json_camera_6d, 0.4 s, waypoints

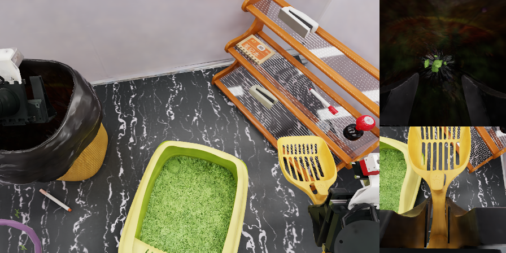R 233 143 424, -1 -38 92, 100 -1 0, 23. L -371 -37 591, 3 -24 97, 100 -5 -4, 74. Camera 743, -1 -45 -89
{"right": {"position": [0.233, 0.143, 0.424], "rotation": [-0.012, -0.923, -0.384, 1.000, -0.014, 0.001], "gripper": 0.023}, "left": {"position": [-0.371, -0.037, 0.591], "rotation": [-0.055, -0.969, -0.240, 0.998, -0.047, -0.040], "gripper": 0.074}}

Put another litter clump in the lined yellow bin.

{"right": {"position": [0.232, 0.143, 0.424], "rotation": [-0.011, -0.923, -0.385, 1.000, -0.013, 0.001], "gripper": 0.000}, "left": {"position": [-0.375, -0.047, 0.587], "rotation": [-0.027, -0.961, -0.276, 1.000, -0.027, -0.004], "gripper": 0.075}}
